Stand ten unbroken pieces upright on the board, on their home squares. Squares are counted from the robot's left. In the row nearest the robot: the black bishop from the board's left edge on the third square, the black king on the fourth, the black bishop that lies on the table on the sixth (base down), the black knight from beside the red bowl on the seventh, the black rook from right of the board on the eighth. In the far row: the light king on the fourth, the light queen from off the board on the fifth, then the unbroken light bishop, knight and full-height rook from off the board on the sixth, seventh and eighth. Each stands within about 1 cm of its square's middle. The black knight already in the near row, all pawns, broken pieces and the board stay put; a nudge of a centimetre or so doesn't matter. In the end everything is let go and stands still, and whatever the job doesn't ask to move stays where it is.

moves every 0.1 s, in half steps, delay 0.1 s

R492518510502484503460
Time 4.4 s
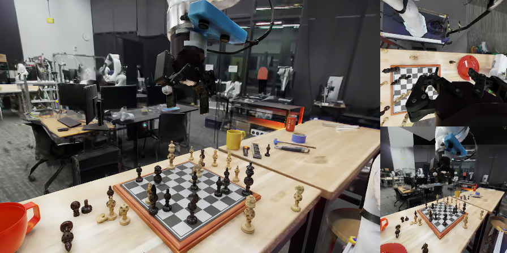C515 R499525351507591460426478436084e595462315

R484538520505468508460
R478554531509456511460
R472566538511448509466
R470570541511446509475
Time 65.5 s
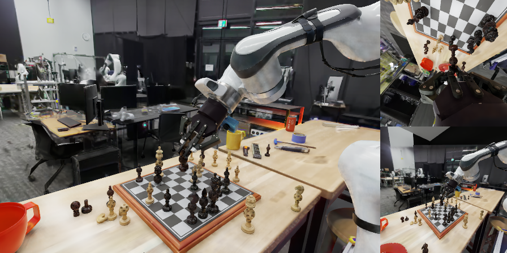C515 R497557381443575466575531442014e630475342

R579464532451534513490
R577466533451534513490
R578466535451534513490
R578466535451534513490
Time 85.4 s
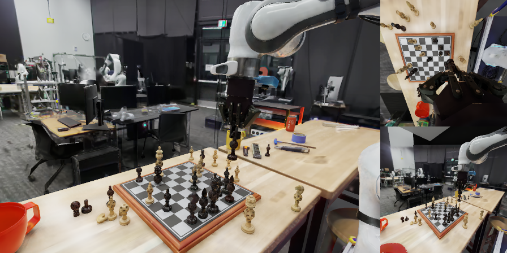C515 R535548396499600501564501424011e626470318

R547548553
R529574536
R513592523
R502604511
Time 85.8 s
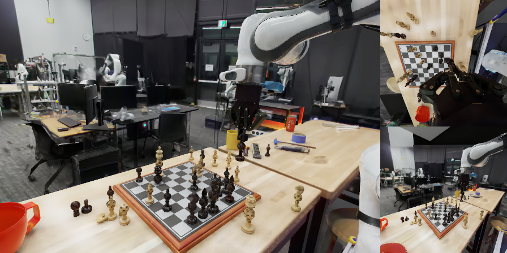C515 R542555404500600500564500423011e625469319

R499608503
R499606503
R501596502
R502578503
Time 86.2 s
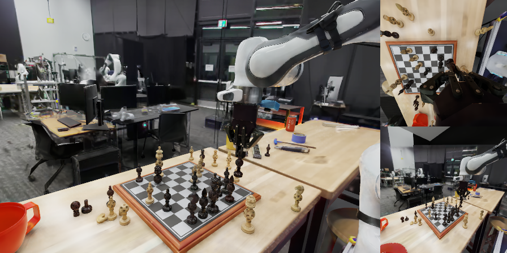C515 R542570404500600499565499424011e621467322

R502566503
R501554504
R501548504
R502542503
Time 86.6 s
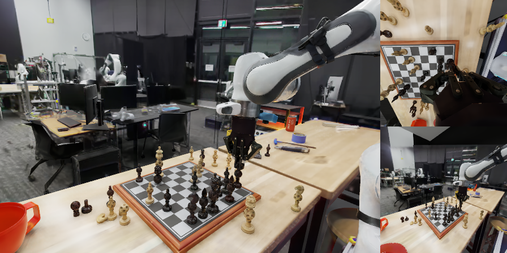C515 R542578404501600499565499424011e618466324

R501536502
R501532502
R501530502
R501530502
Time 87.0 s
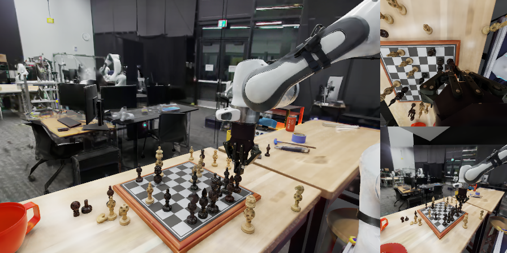C515 R542581404501600499565499424011e616466325

R501530502
R498526501
R498520501
R498514501
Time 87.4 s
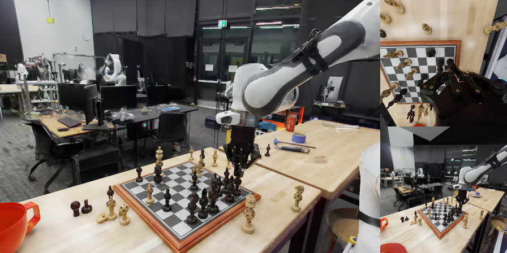C515 R542584404501600500565499424011e614465326

R498512501
R497510499
R499508498
R499506498
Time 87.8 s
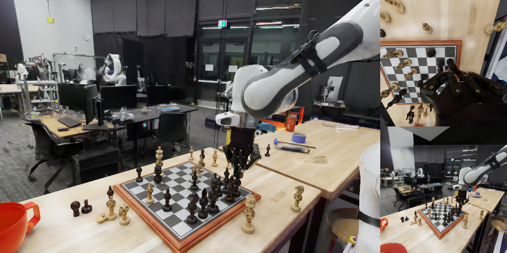C515 R542585405501600500565499424011e613465326

hold
hold
hold
hold
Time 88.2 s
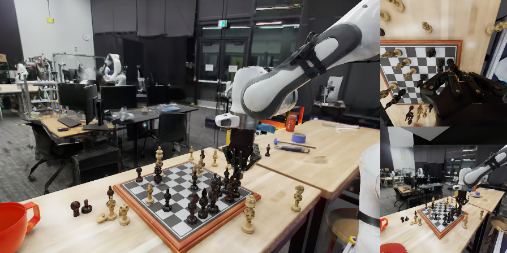C515 R542585405501600500566500425011e613465326

R500502500
R500504500
R500504500
R502504499
R502504499
R500506500
R500504500498500501514
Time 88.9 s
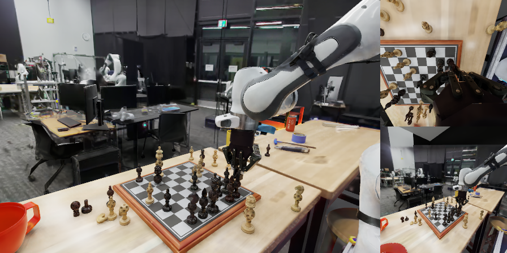C515 R542586405501600500566500425011e612465327

R500504500498500501512
R500502500498500501512
R499502498498502501505
hold
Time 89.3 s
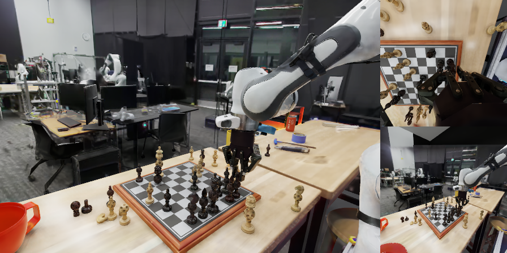C515 R542586405501600500566500425024e612465327

hold
hold
hold
hold
hold
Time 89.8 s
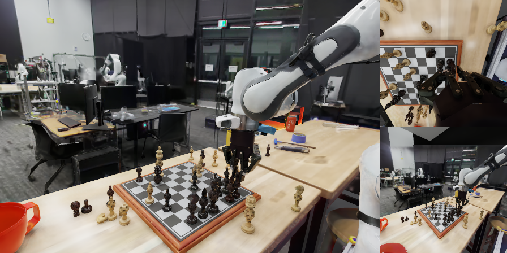C515 R542586405500600500565499424024e612465327

hold
R500464500
R500426500
R501402490498496501500
R503388479496496505500
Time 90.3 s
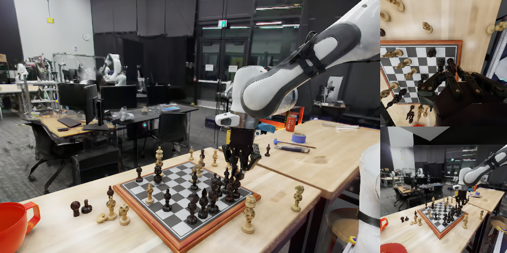C515 R541582405500600499566499425024e615465325

R509404451489490512529
R513426429482486517529
R517454410477482520527
R518476400474478522518
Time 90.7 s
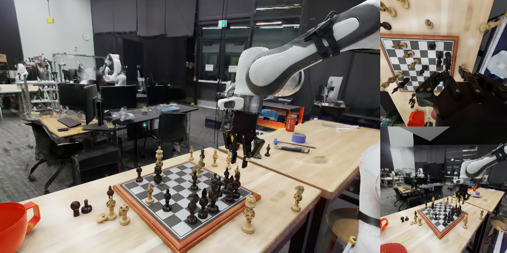C515 R541572400495600494569499427038e623468322

R517498395472478523510
R516508394473478525500
R515520395473478525500
R511526397475478524500
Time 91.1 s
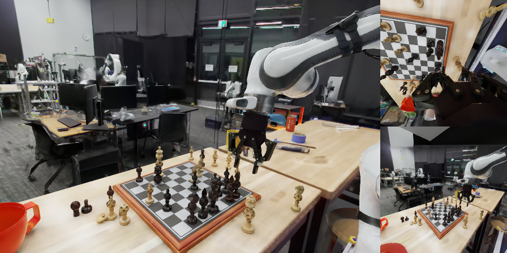C515 R542572387486597481575498434052e632473318

R507538409478480522500
R505544425482482517500
R501538444487486513500
R497536463492490510500
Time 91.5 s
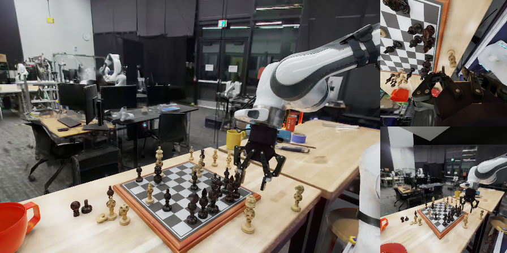C515 R544580375479593468581498442052e639478317

R495532477497494507500
R496530486499496506500
R497528492
R499524496
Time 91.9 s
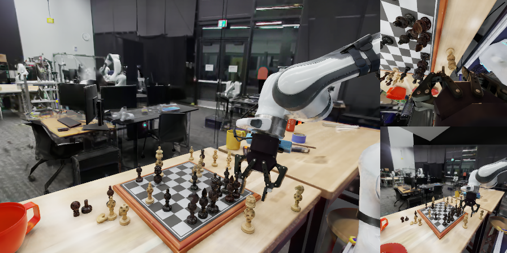C515 R544584372476591467582500442052e640478318

R501522497
R502522499
R502524499
R503524501
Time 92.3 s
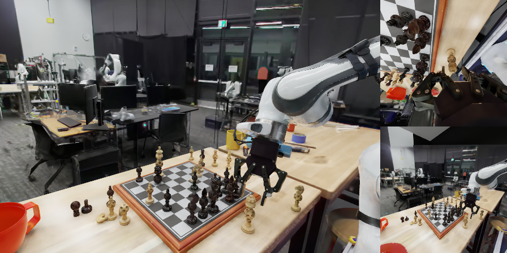C515 R543587372475591466581501442052e639478319

R504520499501494497500
R504514499501494497500
R503508501501494497500
R503506501
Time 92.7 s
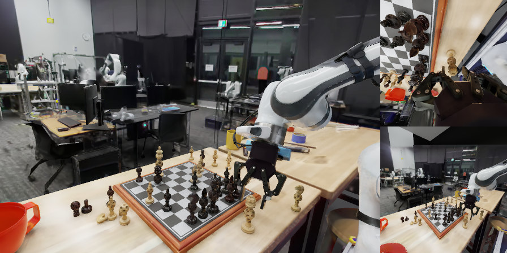C515 R543588372476591466582500442052e638477320

R501504502
R502502503
R503502505
R503500505
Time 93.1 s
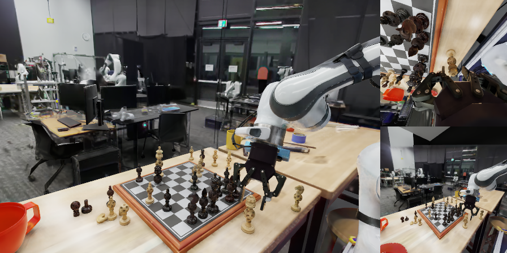C515 R543589371476591465583500444052e638477321

R503500505e507506503
R502498503
hold
hold
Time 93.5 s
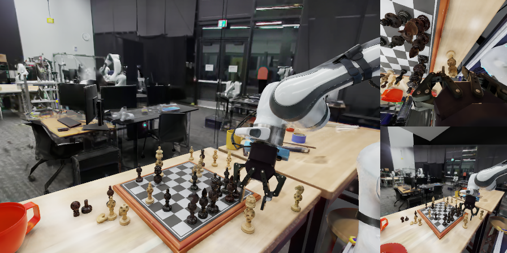C515 R544589372477591466583500445052e638477322

hold
hold
R501498497
R501498497500502500460
R501498497500502500460
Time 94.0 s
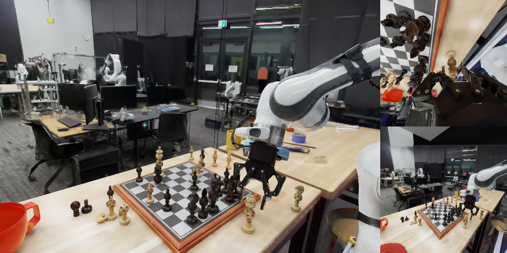C515 R544589372477591466583500444051e638477322

R501498497500502500460
R499498496500500500460
R499498496500500500468
R501498494500500500473
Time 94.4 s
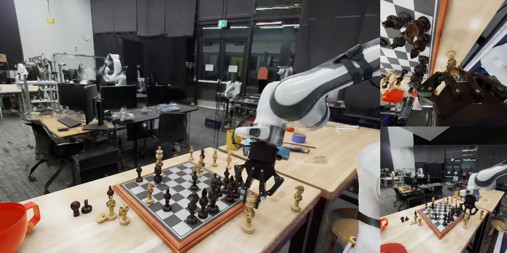C515 R544589372477591466583500444027e639477322

R501500494500500500474
R501500494500500500474
hold
hold
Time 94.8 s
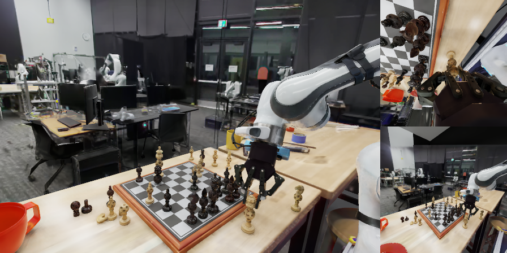C515 R544589372477591466583500444027e639477322

hold
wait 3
R502456503
R502414503
R501372504
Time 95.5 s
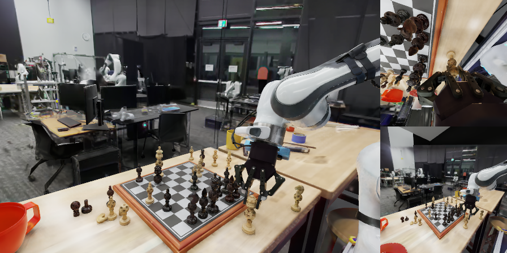C515 R544587371479592466583499444027e640478321

R497348507
R492340503497502507490
R492342498496502508490
R489358498494502506490
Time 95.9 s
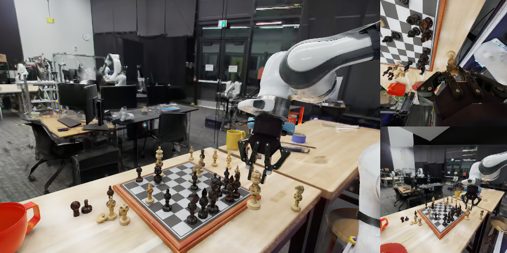C515 R545568372480593468583499444027e646483315

R487374499494500506490
R473396513493502504490
R458412527493502504490
R439442545494502502490
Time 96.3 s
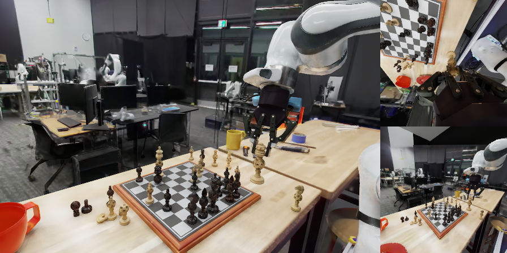C515 R545550373477592469582501443027e648486313

R424466559493504500490
R416494569492504498490
R410512581492506498490
R407524585493506500490
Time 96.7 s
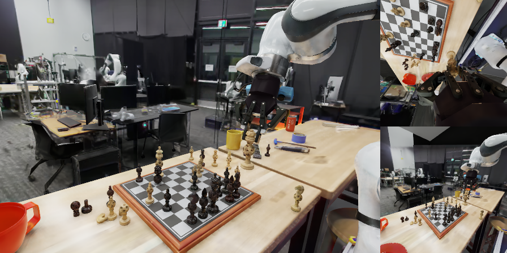C515 R539545379476592470581502441027e644481319

R408526589494506499490
R408526589496506501490
R409526591497506502490
R410526593498506501490
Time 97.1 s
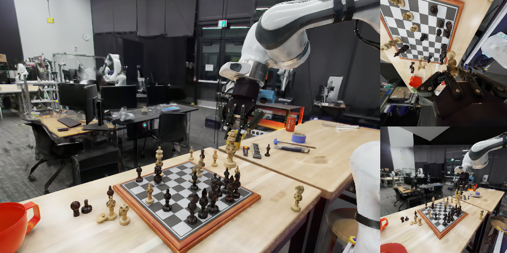C515 R529549389475592469578500437027e632474329

R413528593
R414528595501504502490
R412530596501506502490
R413530598503506501490
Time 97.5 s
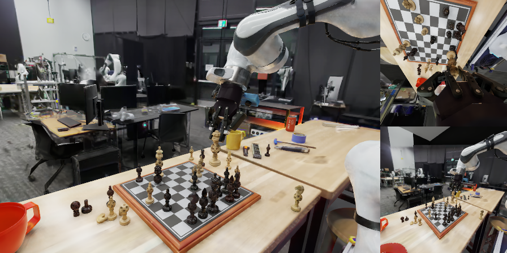C515 R519552399474591468575499434027e619468336

R413532598503506501490
R415530599504504499490
R416532601506504498490
R420530600509504496490
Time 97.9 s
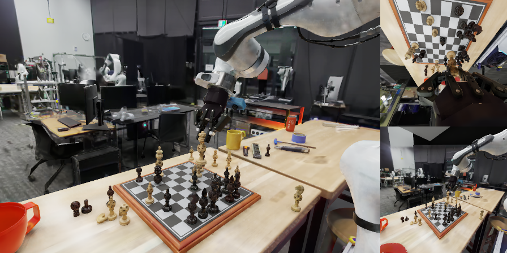C515 R510556409471589466573498431027e602465340

R423530598511504495490
R431528591510502493490
R435526586510502493490
R441526582510500493490
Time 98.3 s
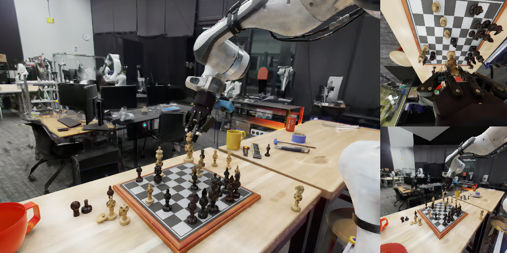C515 R500559418468589468569499428027e578465340

R449526579508500495490
R452524572507500496490
R452522570
R454520564504500499490
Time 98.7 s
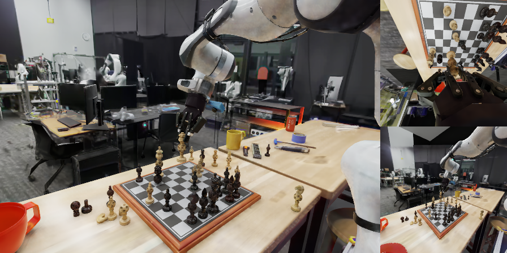C515 R494562426470591470568498427027e561470340

R454520561
R456522557506500501490
R459522554
R461524550
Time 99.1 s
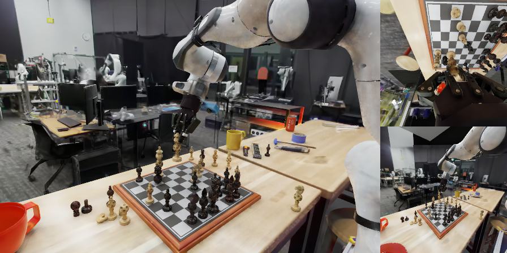C515 R489565432470591472566498425027e553475344

R460524548504498502490
R461528547
R463530546504500502490
R466534544
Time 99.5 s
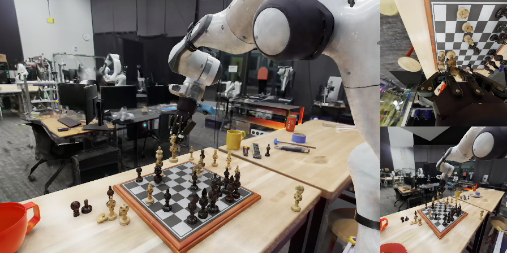C515 R486568436470591472566498425027e549478346

R467536541
R469540537
R471542536
R474544534
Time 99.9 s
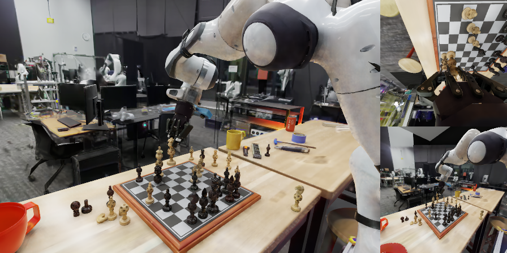C515 R484572438470591472565498424027e545481348

R476544533
R478534531505498504490
R479532530505498504490
R479530530506498506490
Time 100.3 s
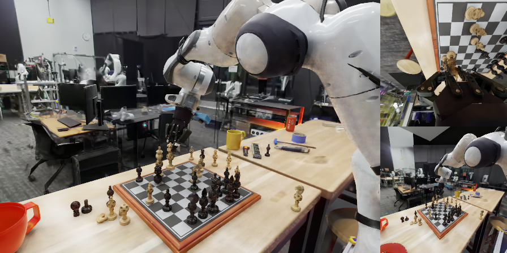C515 R483577439471591471565496424027e543484350

R480528528506498506490
R481524529508498504490
R481524529508498504490
R481526529508498504490
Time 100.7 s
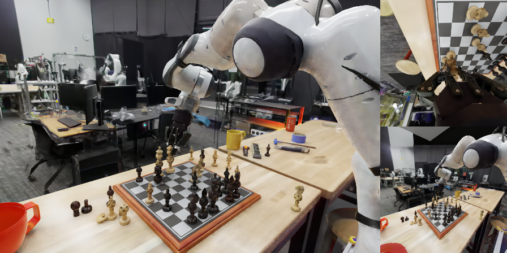C515 R483580439472591470565495424027e542485351

R481528529509500506490
R481528529509500506490
R483524528509498506490
R483520525506498506490
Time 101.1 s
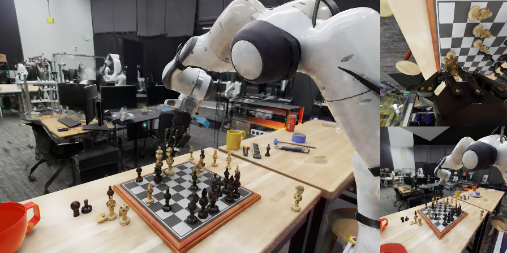C515 R483582439472591471565496424027e541486351

R483516525506498506490
R483512525506500506490
R483510525507500507490
R483510525507500507490
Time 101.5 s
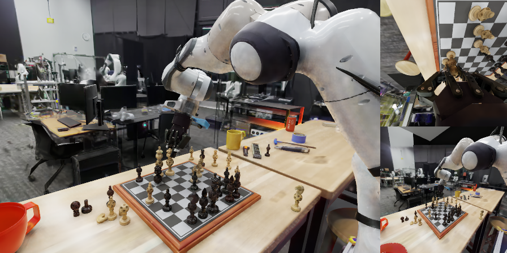C515 R482583439471591471565496424027e540486351

R487510523508498504490
R492508517
R493504512
R496502505
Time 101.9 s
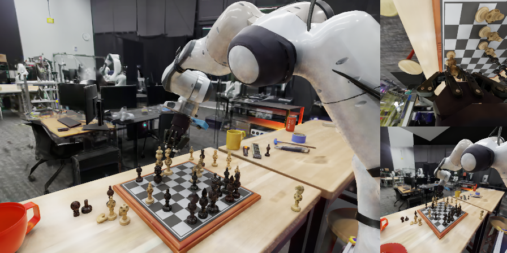C515 R481584442469591473565500424027e540487352

hold
hold
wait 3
R502504499
R502504499499500498514
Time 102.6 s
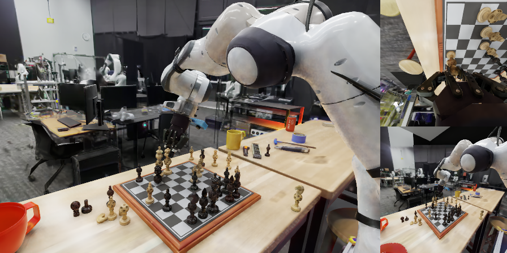C515 R481584442469591474566500425027e539488352

R502504499499500498512
R502504499499500498512
R502502499500500500506
hold
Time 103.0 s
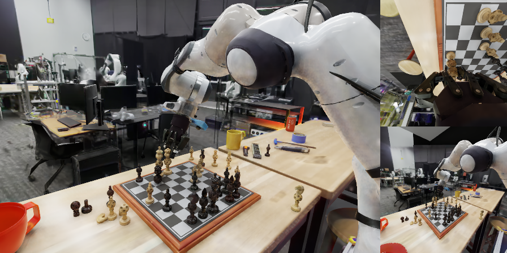C515 R481585442470592473566500425039e539488352

R497492499
R499492498
R499492498
R499492498
R499492498
R501494497
R501460497
R502428496
R516408502499502498500
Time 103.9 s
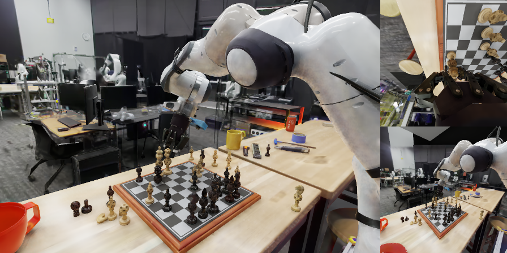C515 R480583443469591474566501425039e540488352

R533402502498502494500
R560424508500502488500
R580448512502502484500
R592478516504502481500
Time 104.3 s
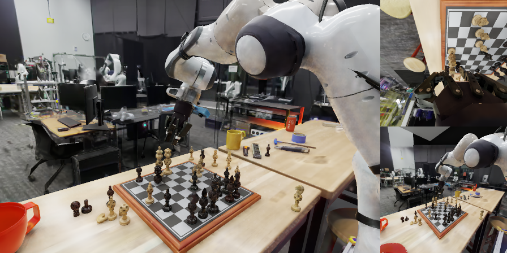C515 R485569447469592477566504425039e544483352

R596500516504502481500
R600514513504502481500
R599520516505500482500
R600522521508498483500
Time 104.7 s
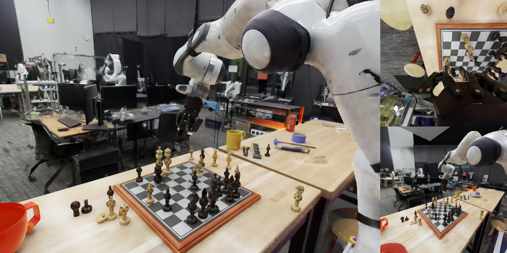C515 R496568451475595480565502424039e547481352

R601520522509498485500
R599518523509498485500
R598518522509498485500
R598518522509498485500
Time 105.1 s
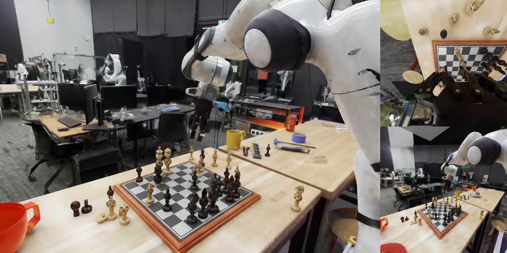C515 R509571456481597485565501424039e548481352

R598518522509498485500
R598518522509498485500e525484498
R598516522510498486500e526484500
R595516521510498486500
